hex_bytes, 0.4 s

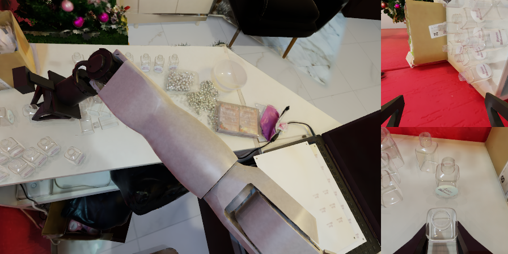R -236 519 238, -77 58 -28, -35 -1 94, 28. L -313 437 35, -23 37 90, 11 93 -36, 89. Camera 551, 23 88 41, 97 -25 0

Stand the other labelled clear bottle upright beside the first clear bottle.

7DE80482C7FE8117F1B96800800800800800800021
